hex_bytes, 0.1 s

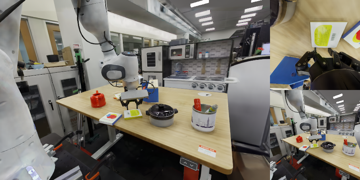R -42 316 664, -4 96 29, -99 0 -13, 56. Camera 331, -2 28 96, 100 8 0

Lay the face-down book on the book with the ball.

86A7F07DF81D8058525DB
